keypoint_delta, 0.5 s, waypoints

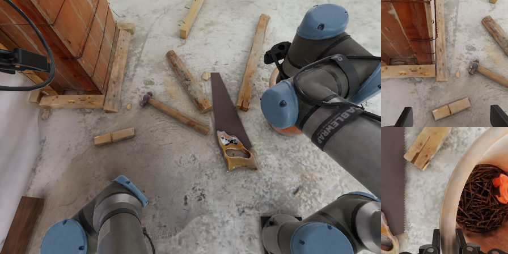R 287 564 336, 13 99 5, 93 -14 33, 19. L -365 355 299, 5 89 46, 100 -4 -2, 88. Camera 765, -1 92 40, 100 1 0

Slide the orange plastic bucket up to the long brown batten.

R462499471517498506482503496
